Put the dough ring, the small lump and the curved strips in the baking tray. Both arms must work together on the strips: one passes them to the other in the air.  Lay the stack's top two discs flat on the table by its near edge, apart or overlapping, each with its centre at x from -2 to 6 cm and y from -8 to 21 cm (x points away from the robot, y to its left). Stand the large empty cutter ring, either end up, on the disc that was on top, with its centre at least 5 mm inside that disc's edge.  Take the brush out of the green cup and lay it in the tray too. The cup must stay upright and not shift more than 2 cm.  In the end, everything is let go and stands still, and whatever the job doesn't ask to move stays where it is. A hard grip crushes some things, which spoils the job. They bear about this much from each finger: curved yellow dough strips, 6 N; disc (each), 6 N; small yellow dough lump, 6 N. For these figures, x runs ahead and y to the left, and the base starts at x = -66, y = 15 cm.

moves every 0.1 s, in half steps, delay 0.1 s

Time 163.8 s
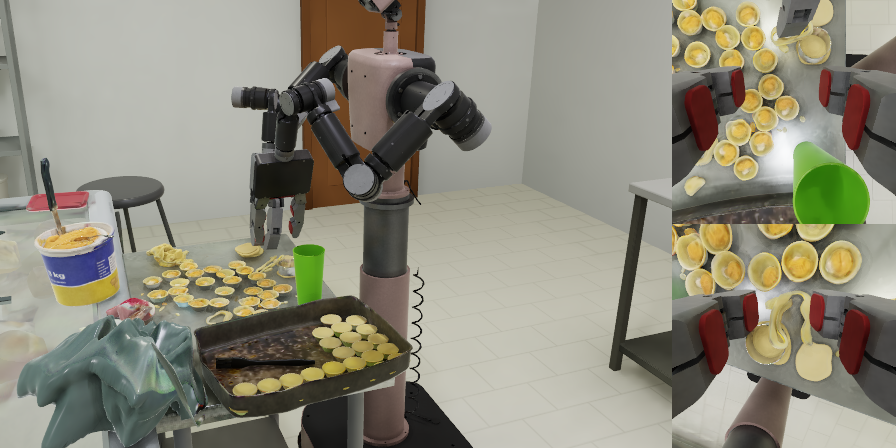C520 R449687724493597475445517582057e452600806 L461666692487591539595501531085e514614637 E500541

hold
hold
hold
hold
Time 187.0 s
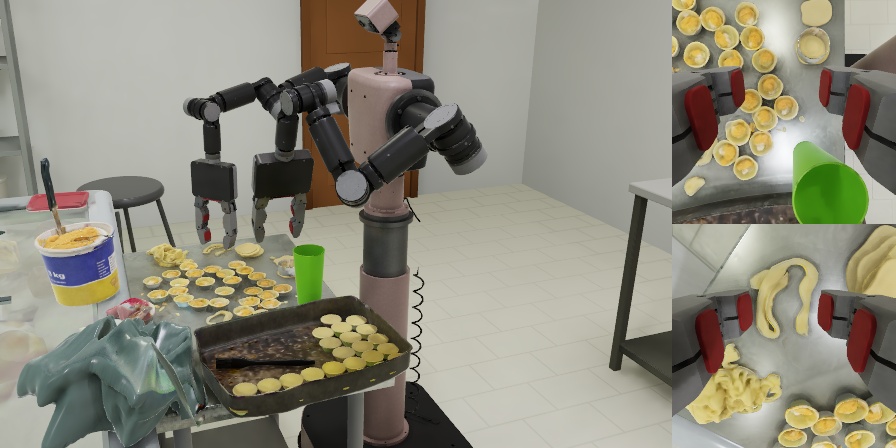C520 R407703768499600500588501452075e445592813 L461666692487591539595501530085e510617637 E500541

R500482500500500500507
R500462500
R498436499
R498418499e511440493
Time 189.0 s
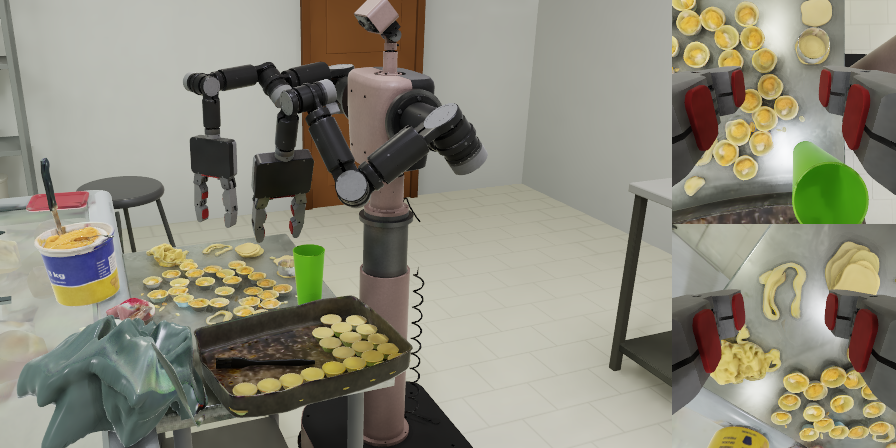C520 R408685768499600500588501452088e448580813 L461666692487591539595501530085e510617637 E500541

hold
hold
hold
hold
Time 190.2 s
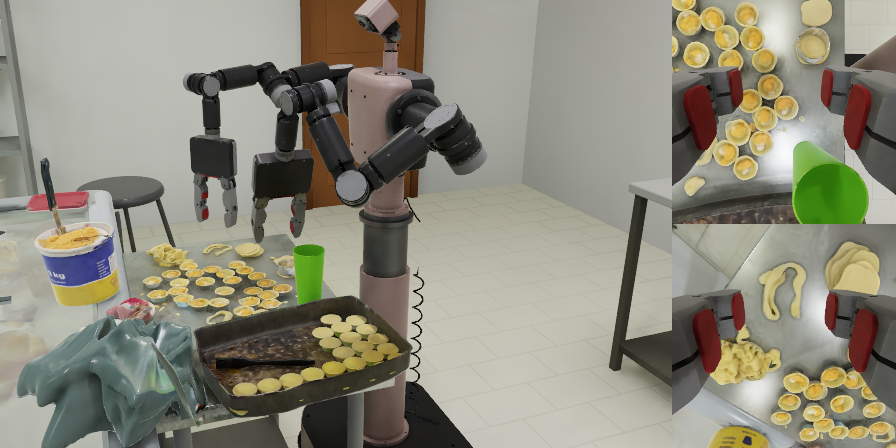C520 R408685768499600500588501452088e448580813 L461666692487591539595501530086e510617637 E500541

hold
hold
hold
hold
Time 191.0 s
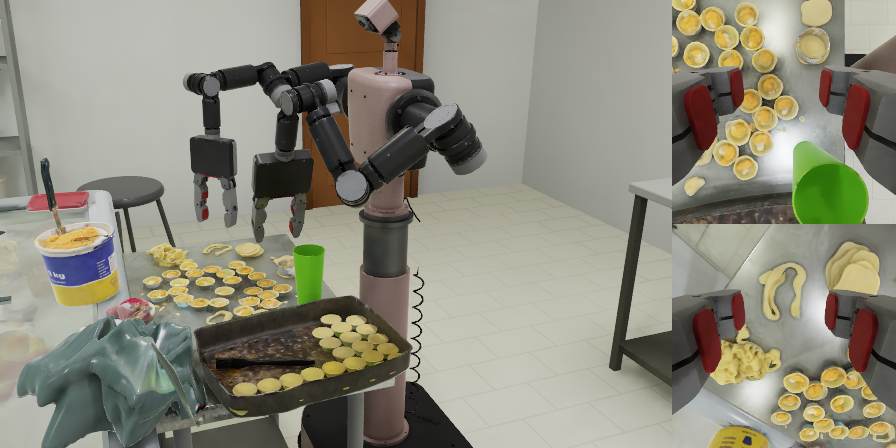C520 R408685768499600500588501452088e448580813 L461666692487591539595501530086e510617637 E500541

hold
hold
hold
hold
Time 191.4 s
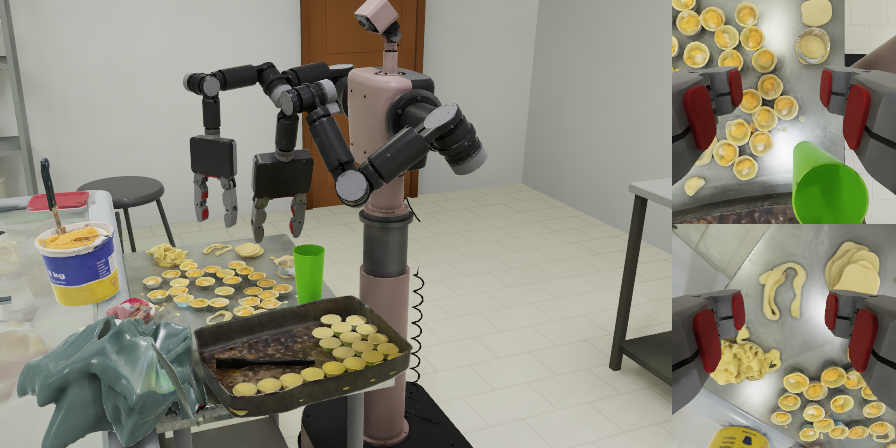C520 R408685768499600500588501452088e448580813 L461666692487591539595501530085e510617637 E500541

hold
hold
hold
hold
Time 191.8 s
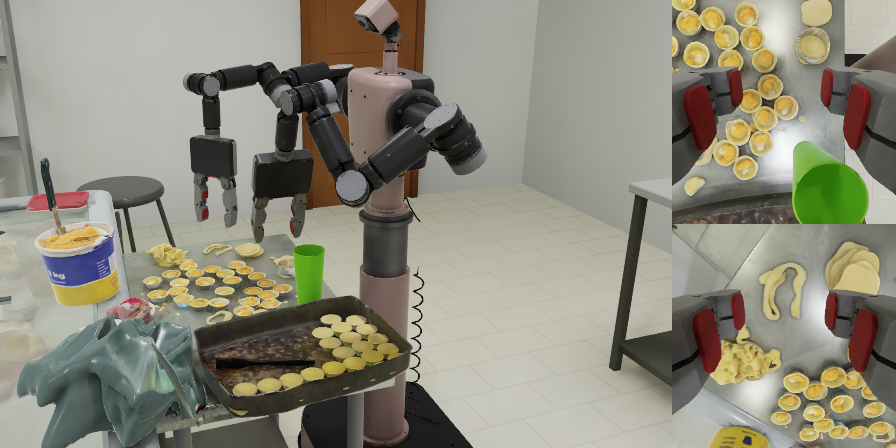C520 R408685768499600500588501452088e448580813 L461666692487591539595501530085e510617637 E500541

hold
hold
hold
hold
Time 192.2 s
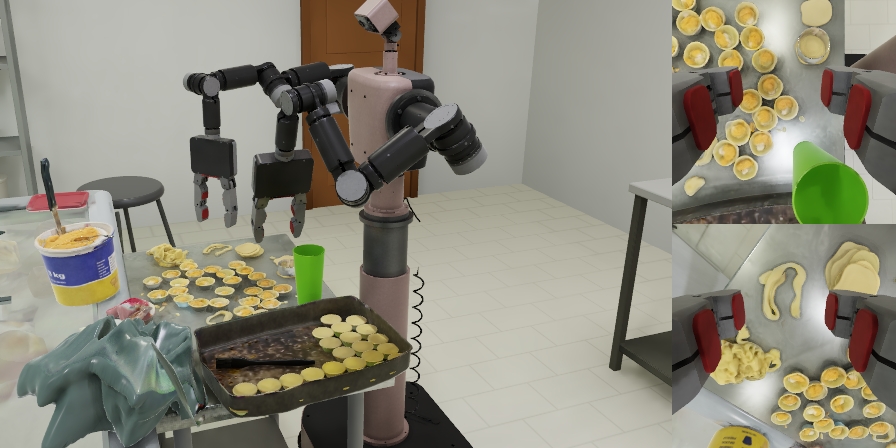C520 R408685768499600500588501452088e448580813 L461666692487591539595501530086e510617637 E500541

hold
hold
hold
hold
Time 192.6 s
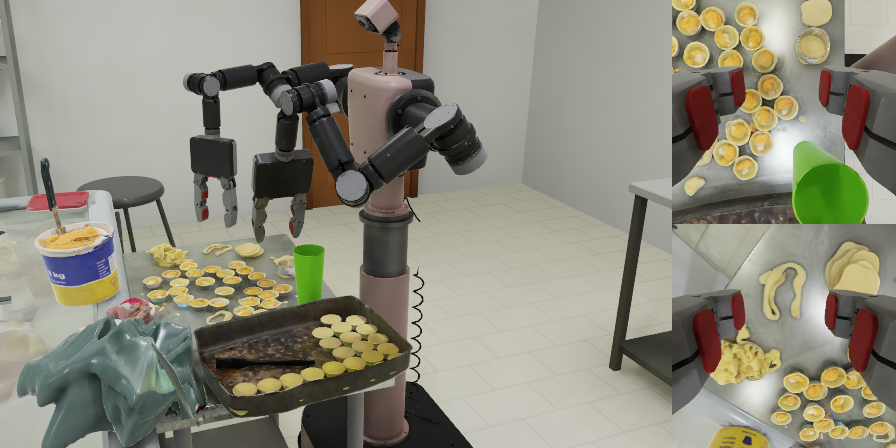C520 R408685768499600500588501452088e448580813 L461666692487591539595501530085e510617637 E500541

hold
hold
hold
hold
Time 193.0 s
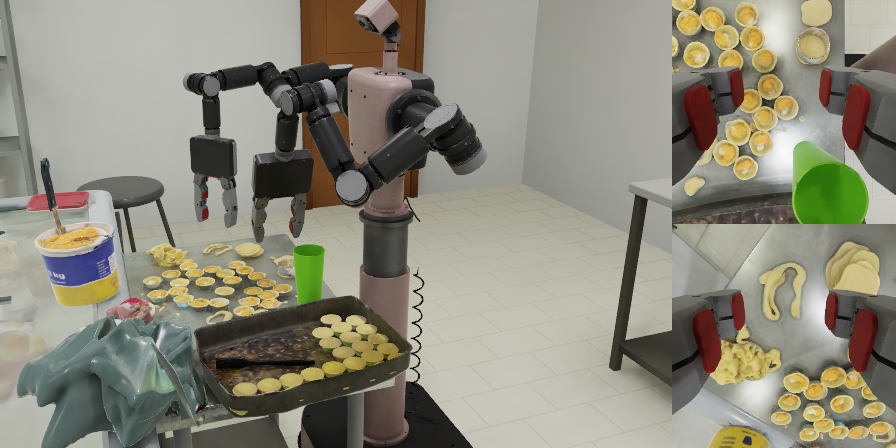C520 R408685768499600500588501452088e448580813 L461666692487591539595501530086e510617637 E500541

hold
hold
hold
hold
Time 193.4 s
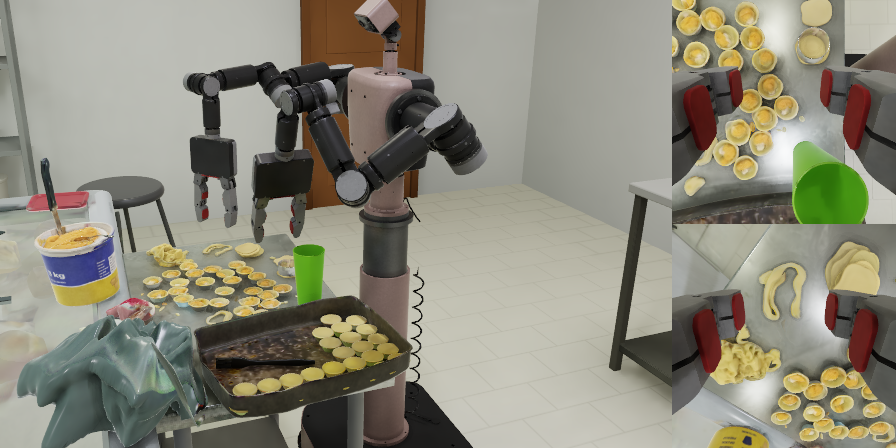C520 R408685768499600500588501452088e448580813 L461666692487591539595501530085e510617637 E500541

hold
hold
hold
hold
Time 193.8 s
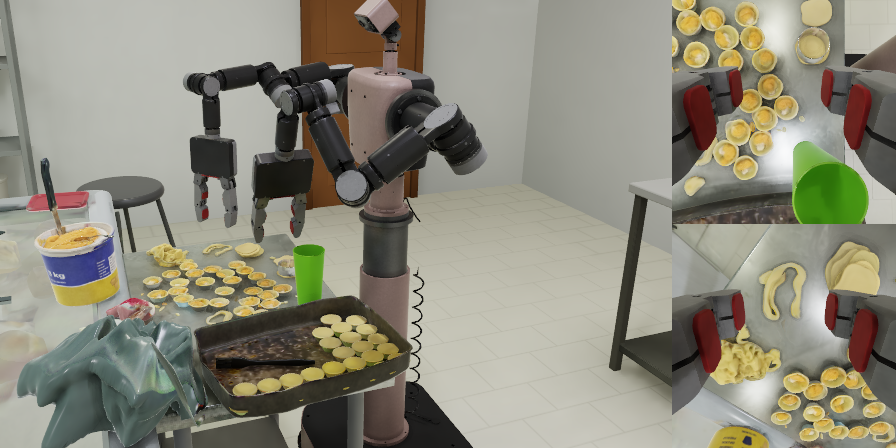C520 R408685768499600500588501452088e448580813 L461666692487591539595501530086e510617637 E500541

hold
hold
hold
hold
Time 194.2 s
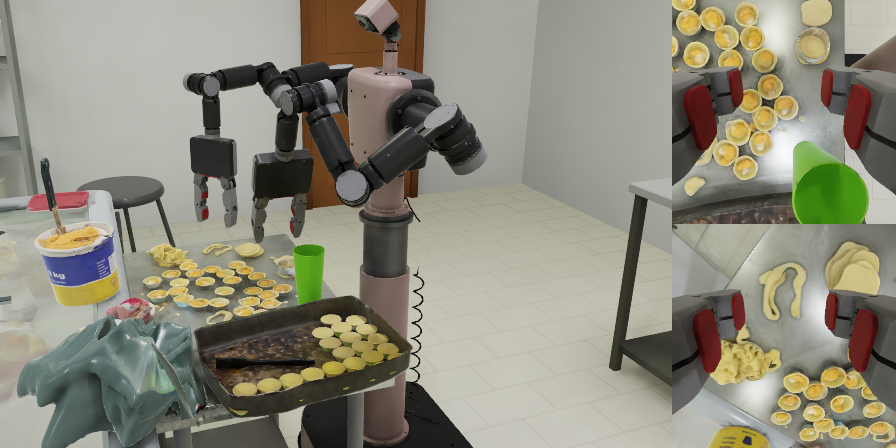C520 R408685768499600500588501452088e448580813 L461666692487591539595501530086e510617637 E500541

hold
hold
hold
hold
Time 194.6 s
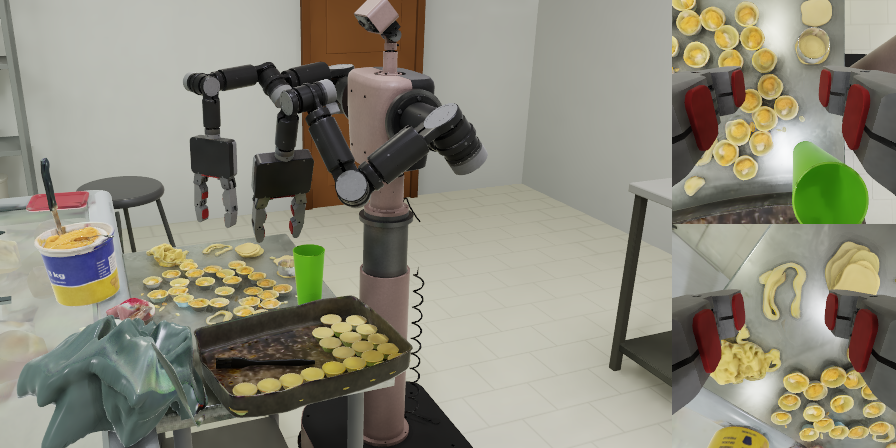C520 R408685768499600500588501452088e448580813 L461666692487591539595501530085e510617637 E500541

hold
hold
hold
hold
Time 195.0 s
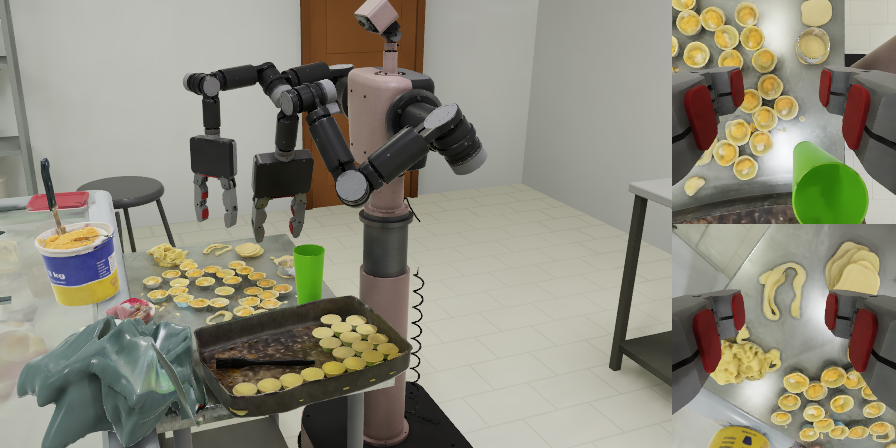C520 R408685768499600500588501452088e448580813 L461666692487591539595501530086e510617637 E500541

hold
hold
hold
hold
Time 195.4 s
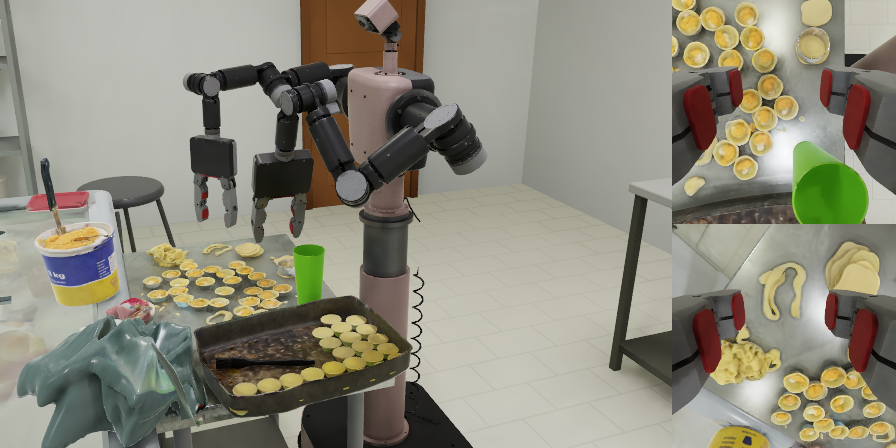C520 R408685768499600500588501452088e448580813 L461666692487591539595501530085e510617637 E500541

hold
hold
hold
hold
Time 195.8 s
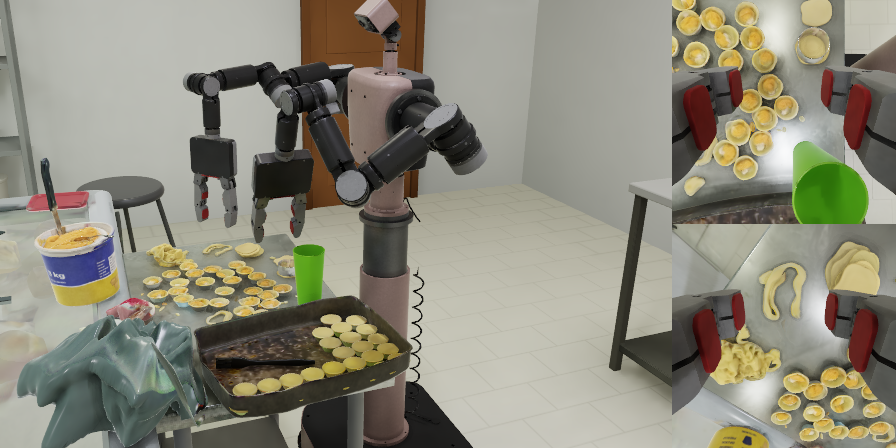C520 R408685768499600500588501452088e448580813 L461666692487591539595501530086e510617637 E500541

hold
hold
hold
hold
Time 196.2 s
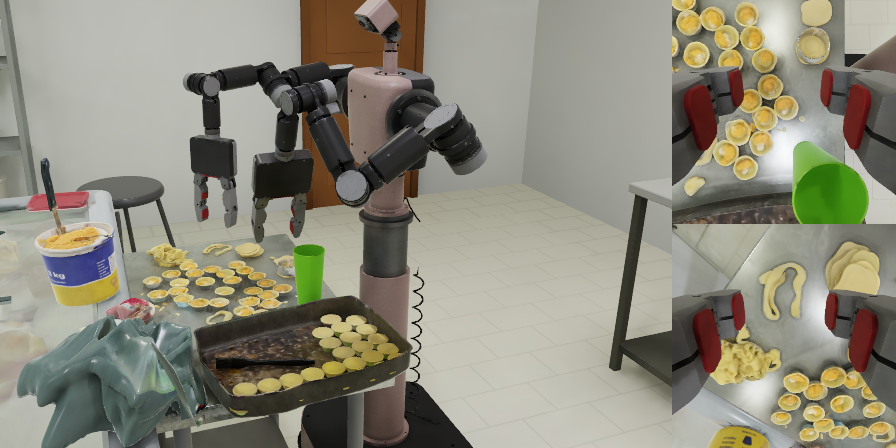C520 R408685768499600500588501452088e448580813 L461666692487591539595501530086e510617637 E500541

hold
hold
hold
hold
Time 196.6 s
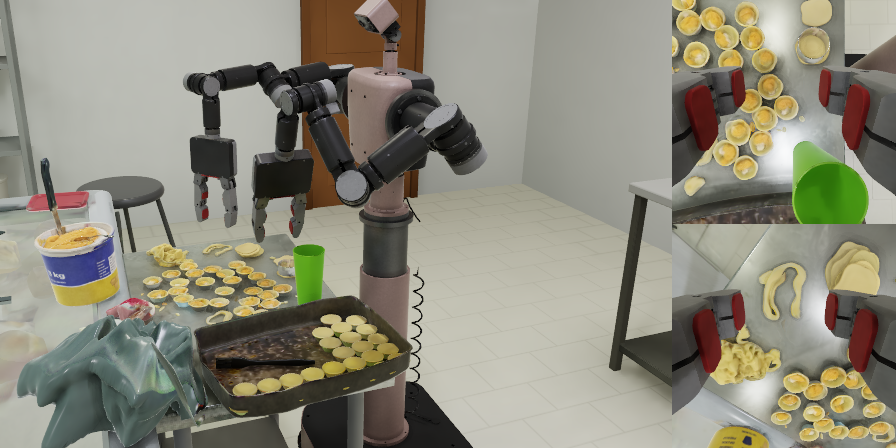C520 R408685768499600500588501452088e448580813 L461666692487591539595501530085e510617637 E500541

hold
hold
hold
hold
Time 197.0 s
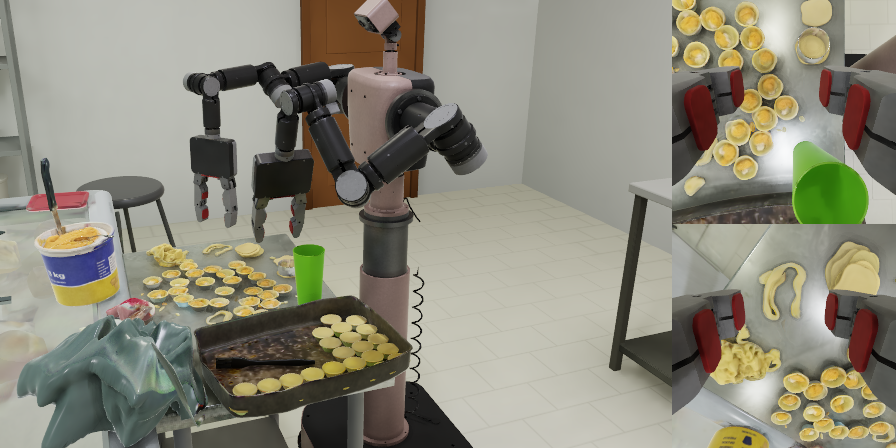C520 R408685768499600500588501452088e448580813 L461666692487591539595501530086e510617637 E500541

hold
hold
hold
hold
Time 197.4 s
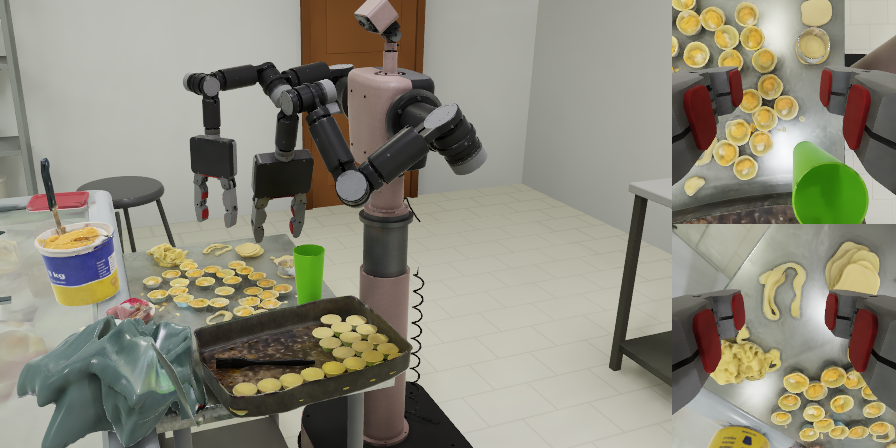C520 R408685768499600500588501452088e448580813 L461666692487591539595501530085e510617637 E500541

hold
hold
hold
hold
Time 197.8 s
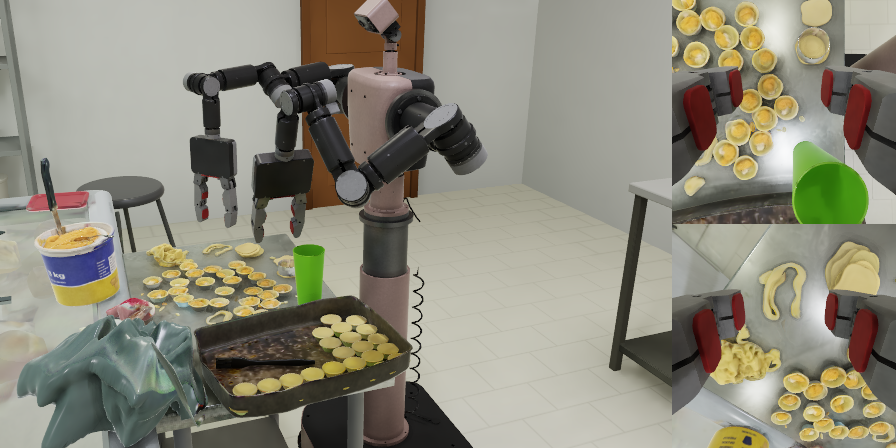C520 R408685768499600500588501452088e448580813 L461666692487591539595501530086e510617637 E500541

hold
hold
hold
hold
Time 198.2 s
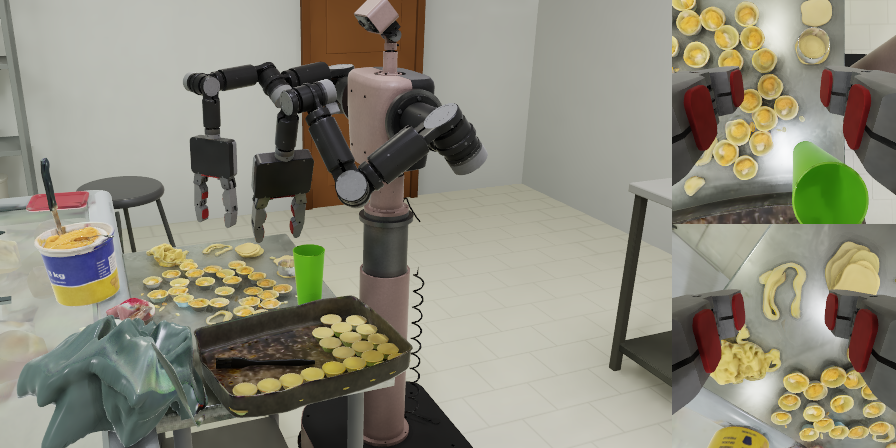C520 R408685768499600500588501452088e448580813 L461666692487591539595501530086e510617637 E500541

hold
R500500500500498500500e500500500
R496498499499490502500e497502501
R494496498501480503500e497506503
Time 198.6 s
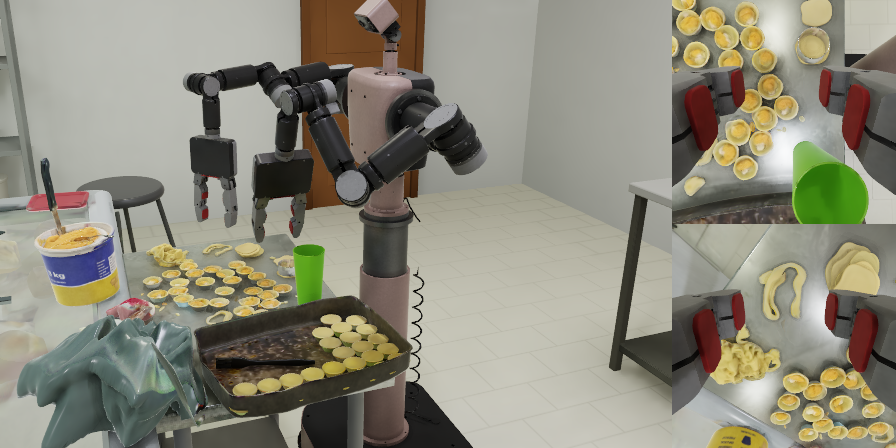C520 R407685768499600500589501454088e447580813 L461666692487591539595501530085e510617637 E500541

R492494499502470505500e494510504
R490494499502462505500e494512506
R490494499502456505500e494512506
R492494499504450506500e494516506
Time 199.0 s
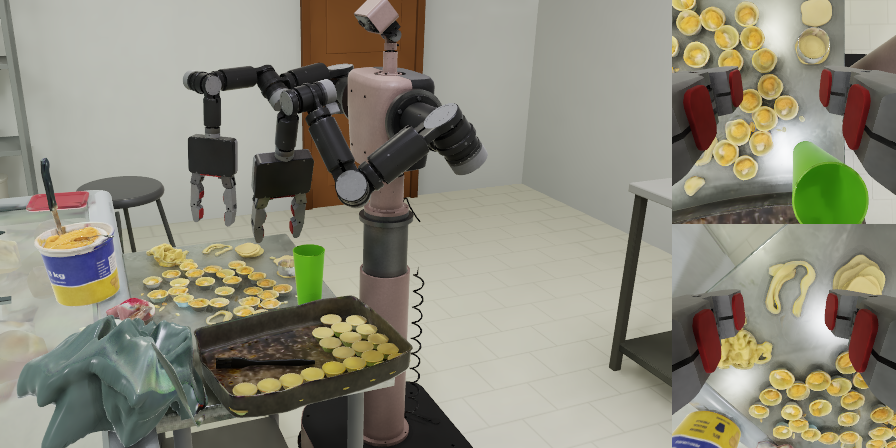C520 R406683767495600500597505477088e446582814 L461666692487591539595501530085e510617637 E500541

R492494499506444506500e491518507
R496496499506440506500e490518509
R497496501506436506500e489520513
R500500506511434506500e492522510
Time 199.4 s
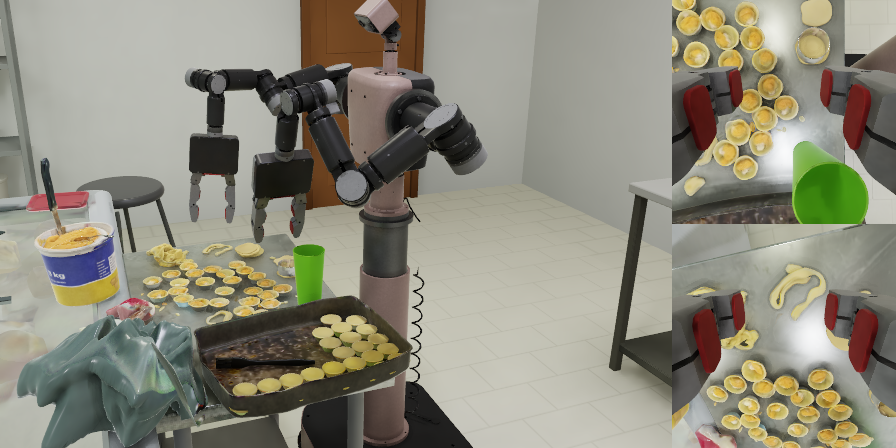C520 R404682766490599501597510520088e444586816 L461666692487591539595501530085e510617637 E500541

R502500505511436506500e496520505
R508500503511436504500e493522508
R511502506511436504500e495520507
R513502507511440504500e494520511
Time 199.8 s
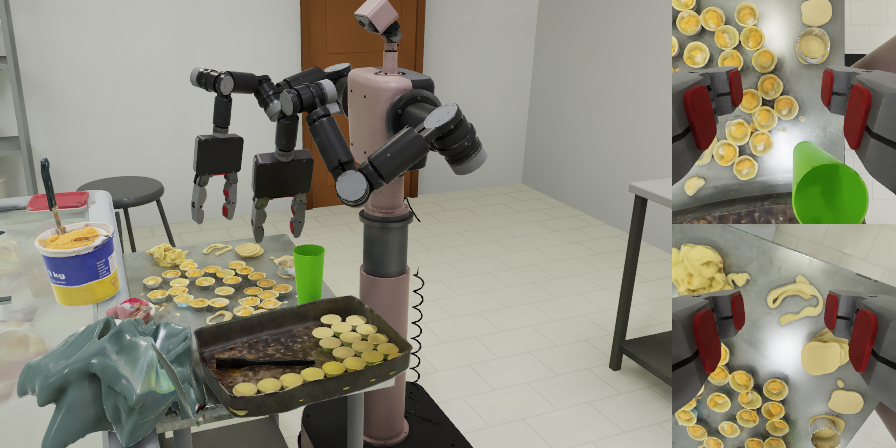C520 R405682767485599503576510565088e443591818 L461666692487591539595501530086e510617637 E500541

R512504508512444502500e495518507
R513504507512450502500e498516506
R510504508510458501500e497514508
R509504505508466501500e497512508
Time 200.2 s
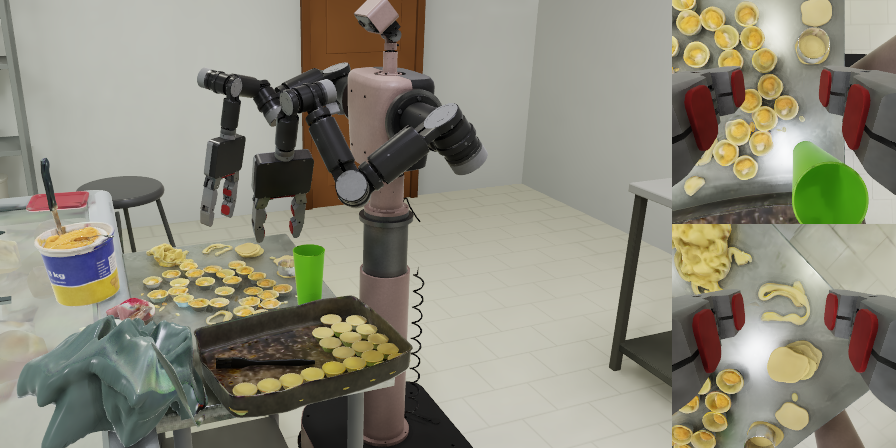C520 R408683769481598505544504590088e442594819 L461666692487591539595501530085e510617637 E500541

R509502505506476502500e497510508
R506500502502486501500e498506506
R501500503500494500500e499502504
hold
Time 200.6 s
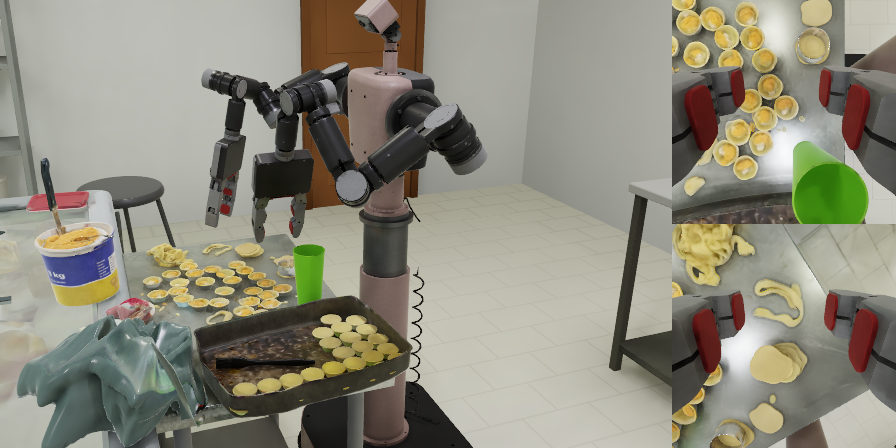C520 R409683770479598506530501595088e441596820 L461666692487591539595501530085e510617637 E500541

hold
hold
hold
hold
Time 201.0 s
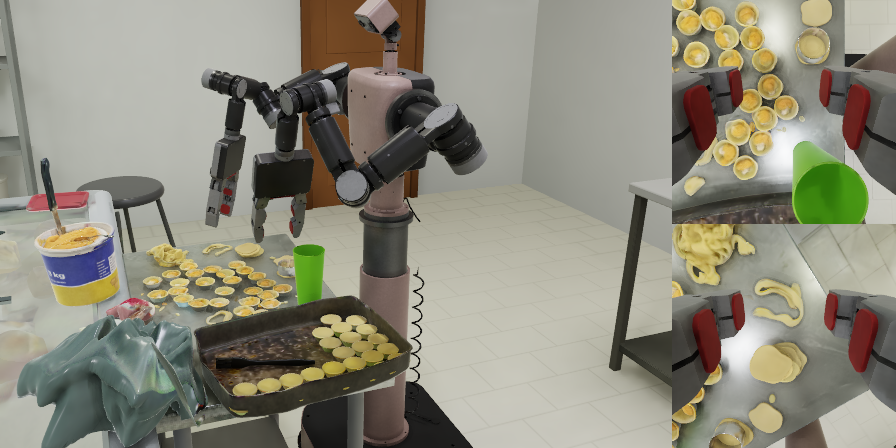C520 R409683770479598505529501596088e441596821 L461666692487591539595501530085e510617638 E500541

R500502500501494503500 L498502512
R500504500500490506500 L494504523
R500502500500492506500 L495504520500502500500
R499502502501492504500 L495504520
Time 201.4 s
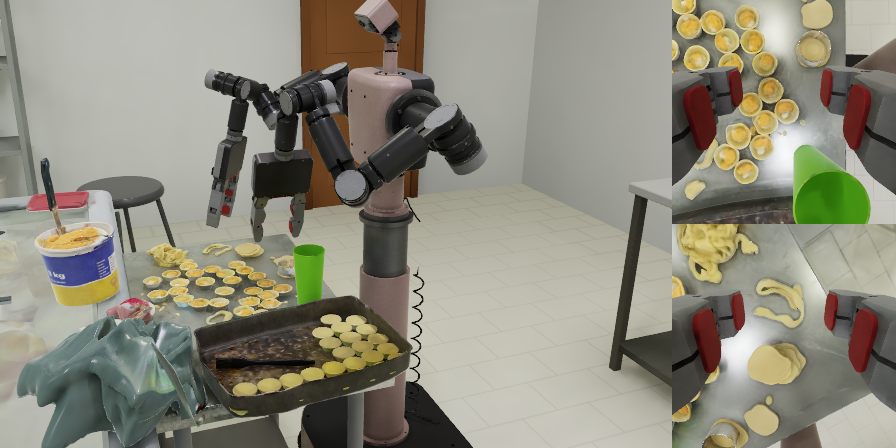C520 R410684769476597504525502597088e441598822 L460667694487591538595501530085e509618639 E500541

R499504502500490506500 L493504525500502500500
R499504502500490506500 L493504527500504500500
R499504502500488506500e499526510 L493504527
R499502502500488506500e500528511 L493504527500504500500
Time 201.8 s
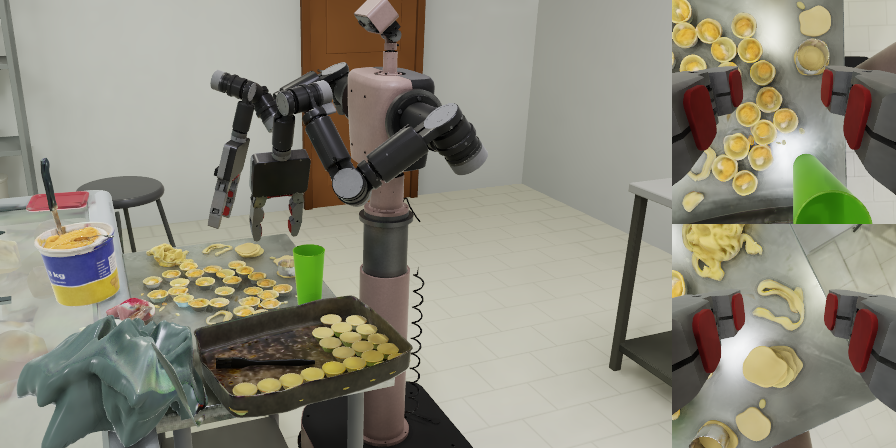C520 R410684770472596503518502598088e440600824 L459668699488591539596501529086e508617642 E500541

R503504499499492504500 L495502521
R500502500498492506500 L493502521
R499502502500490506500 L491504525502502501500
R499504502500488506500 L493504527
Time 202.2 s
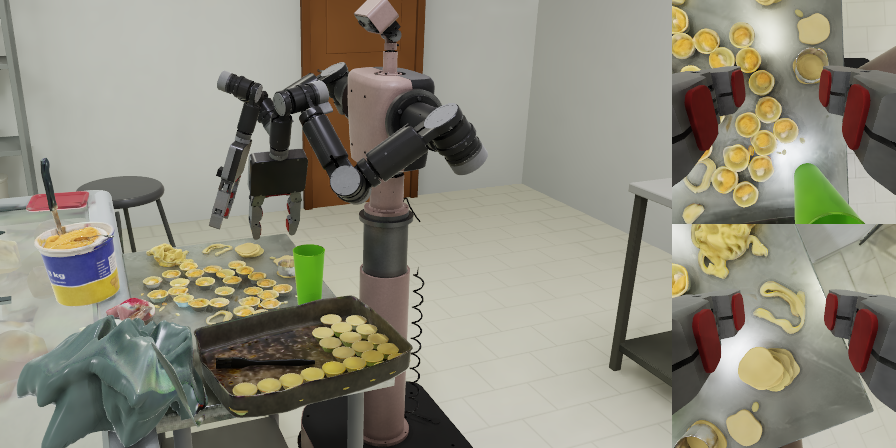C520 R410685770468595500510504599088e440604826 L457669704488591539596501527085e507617645 E500541

R499504502499488508500 L493504525500504500500
R499504502499488508500 L493506527
R499504502501490504500 L495504521
R499504502499484508500e502528520 L495502521
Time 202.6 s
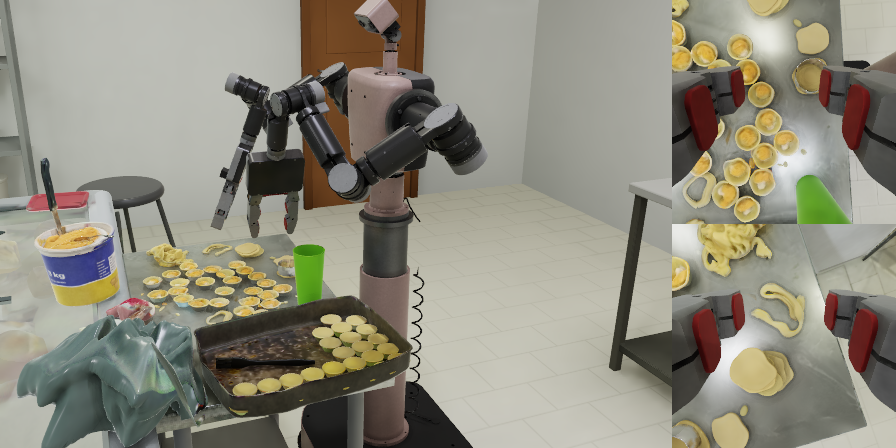C520 R410685770463593497502504600088e439607829 L456670709489591540597501525085e506616648 E500541

R499506502497478514500e500538530 L494504523500502500500
R502508501498480512500 L495504520
R499508502497476514500 L497500509
R497510501496470518500
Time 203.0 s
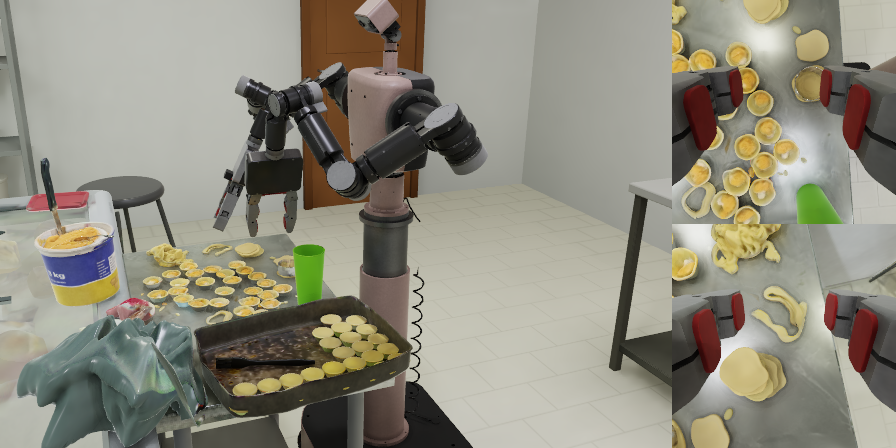C520 R409687770456589489486505599088e439612835 L455671713490591540597500524085e505615650 E500541

R498512506495468520500
R499512504493468519500e510542574
R499514504491470518500e517546583
R501514504491470518500
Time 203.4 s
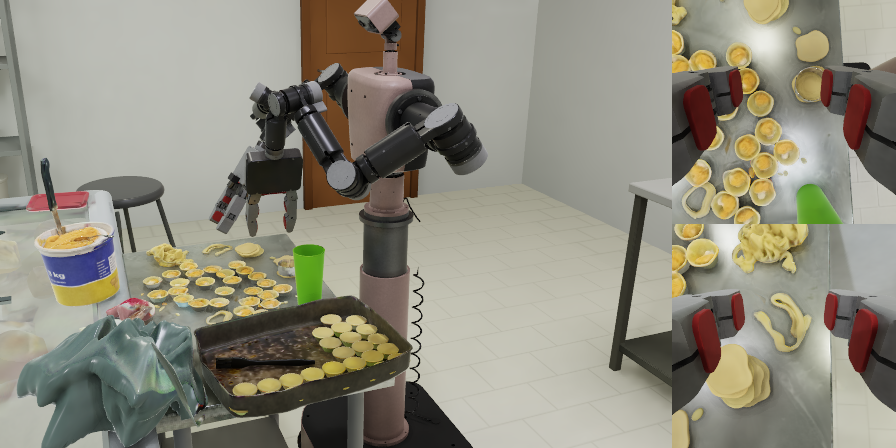C520 R409689769448581473462506592088e439618849 L455670713489591540597500524085e505615650 E500541

R498514506493468514500
R497510509495484513500
R494508511493486513500e505526557
R499510497493488514500e500540536
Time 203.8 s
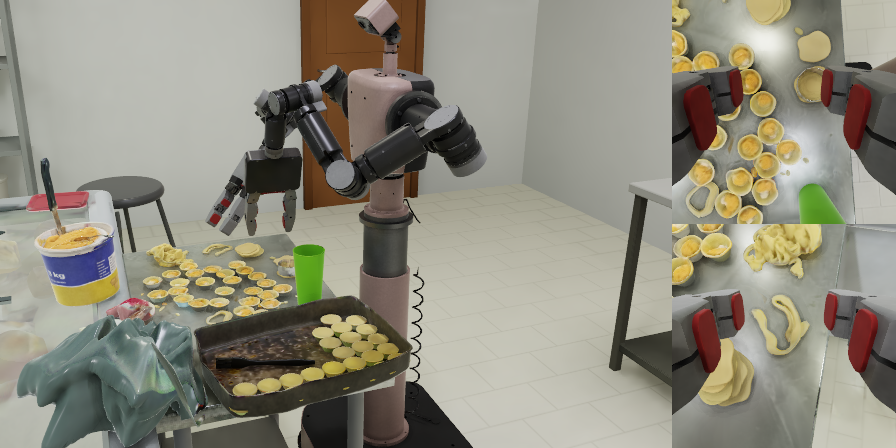C520 R409690770448575459445507583088e442619866 L454670713489591540597501524086e505616651 E500541

R495516509492486516500e522570559
R499514496487478519495e526530583 L500496500
R497520508491488514500e506480561 L502490501
R494514506492486510500e507458553 L502486501
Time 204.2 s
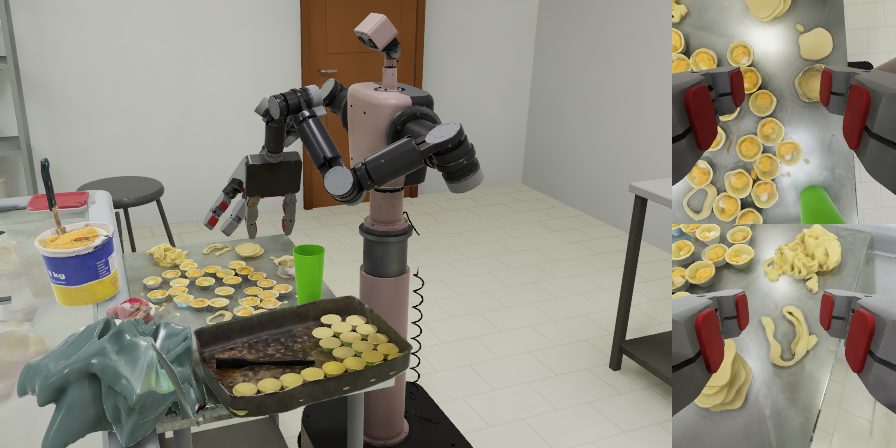C520 R408692769448567447434507574081e446626880 L454672713489591540597501524085e503619651 E500541

R495506502495490507500e509476535 L502484501
R496510511 L502482501
L502480501
L502482501
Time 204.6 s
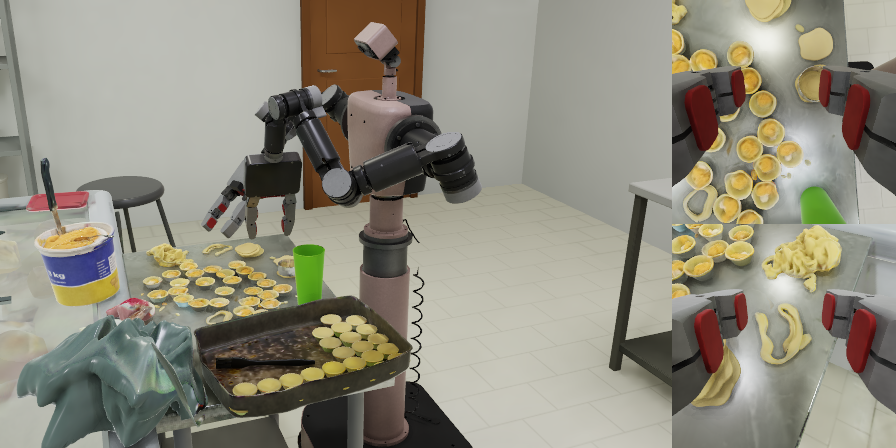C520 R407693770449565444430506571084e447622886 L454672713489591540597502524085e502620652 E500541

L502488501
L500494500
L500496500
hold
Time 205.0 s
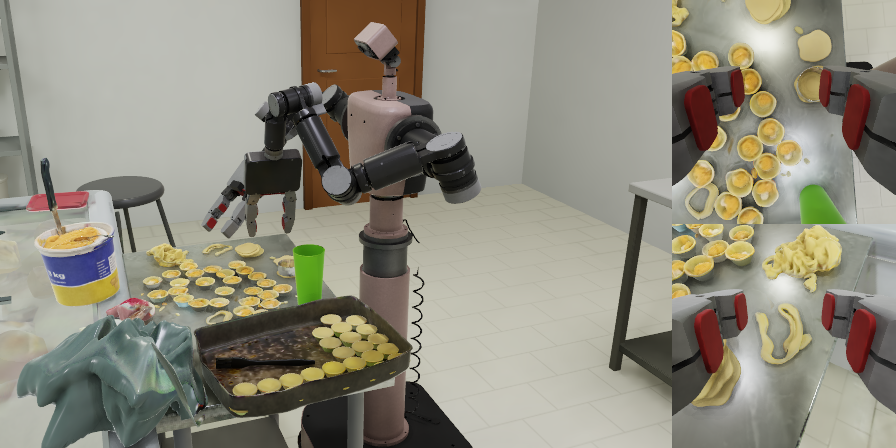C520 R407693770449565444430506571083e447622886 L454671713489591540597501524086e502619652 E500541

hold
hold
hold
hold
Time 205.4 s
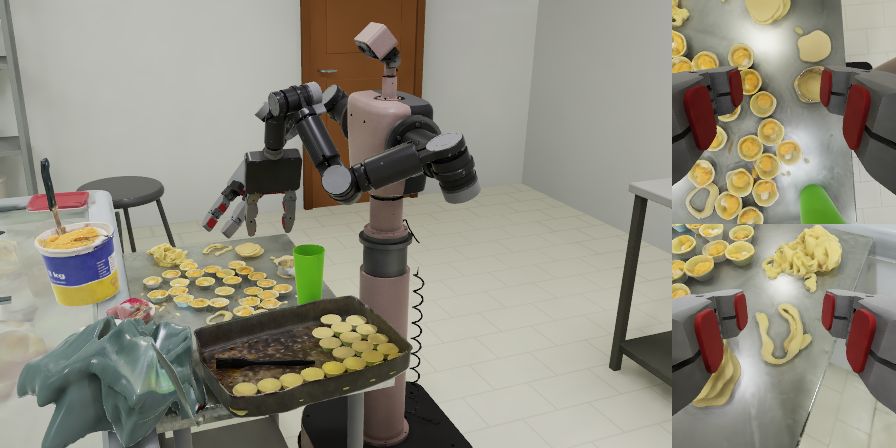C520 R407693770449565444430506571083e447622886 L454670713489591540597501524085e502619652 E500541

hold
hold
hold
hold
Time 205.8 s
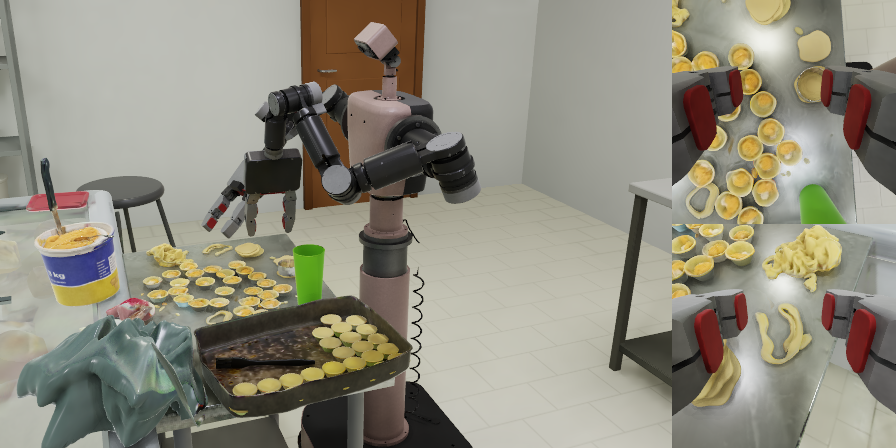C520 R407693770449565444430506571083e447622886 L454670713489591540597501524085e502619652 E500541

hold
hold
hold
hold
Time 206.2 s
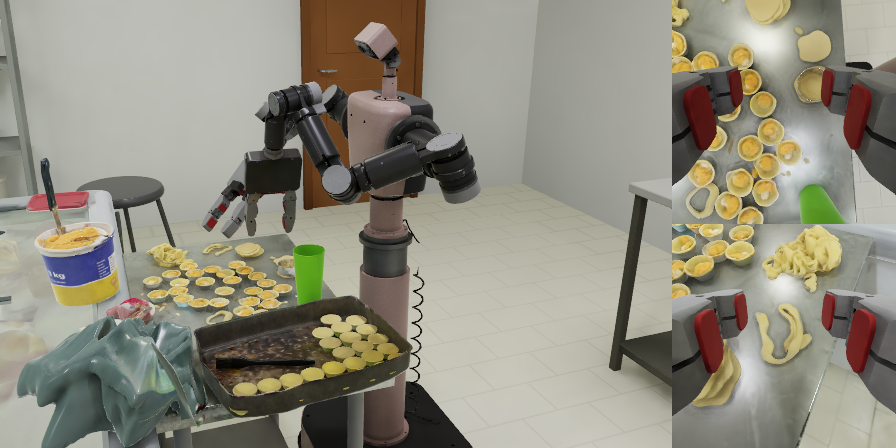C520 R407693770449565444430506571083e447622886 L454670713489591540597501524086e502619652 E500541

hold
hold
hold
hold
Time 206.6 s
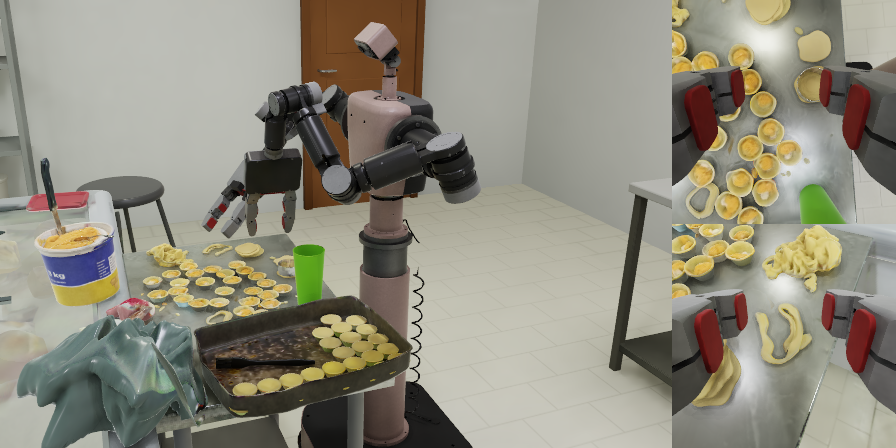C520 R407693770449565444430506571083e447622886 L454670713489591540597501524085e502619652 E500541

hold
hold
hold
hold
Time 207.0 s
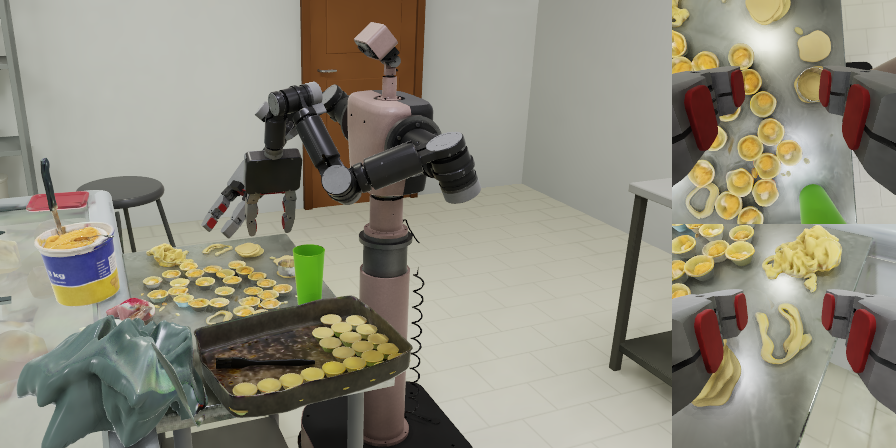C520 R407693770449565443430506571083e447622886 L454670713489591540597501524086e502619652 E500541

hold
hold
hold
hold
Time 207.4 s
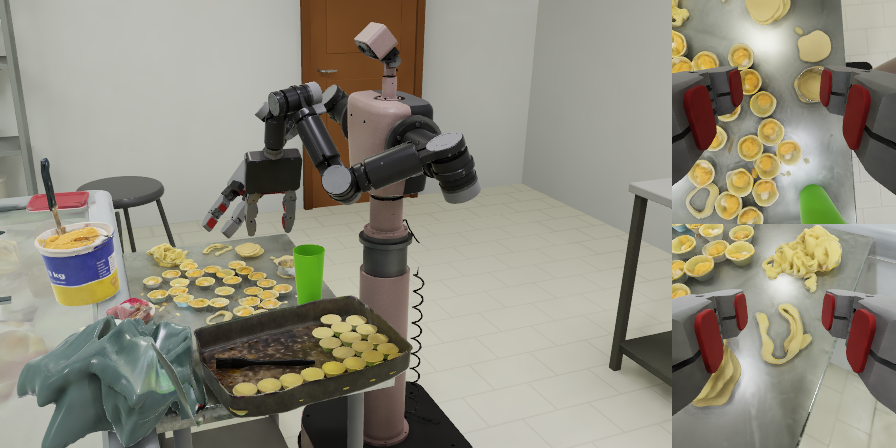C520 R407693770449565443430506571083e447622886 L454670713489591540597501524085e502619652 E500541

hold
hold
hold
hold
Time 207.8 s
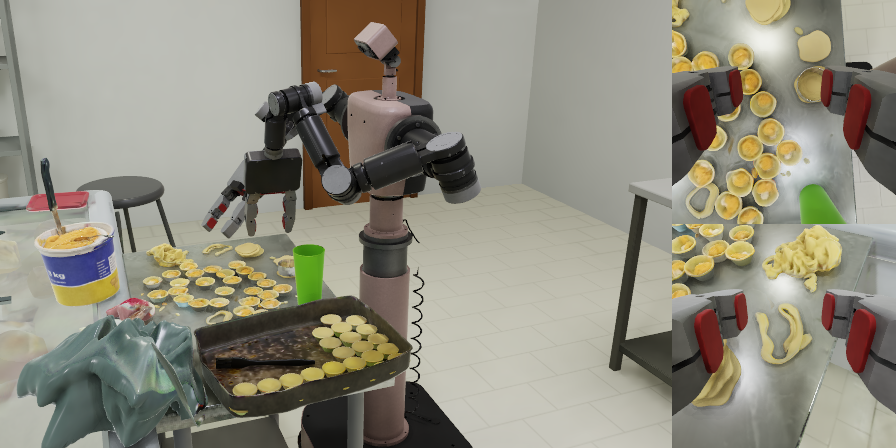C520 R407693770449565443430506571083e447622886 L454670713489591540597501524085e502619652 E500541

hold
hold
hold
hold
